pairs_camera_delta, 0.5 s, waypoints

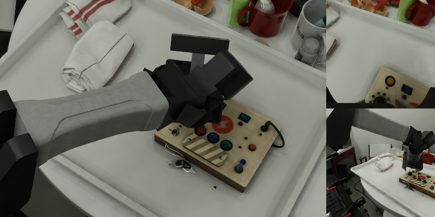R 53 -4 879, 7 -25 97, 99 11 -4, 53. Camera 817, 0 -52 -86

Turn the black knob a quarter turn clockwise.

position x=+0 y=+5 z=+8 rotation rx=-0.4 ry=+0.0 rz=-1.2 grip=-1
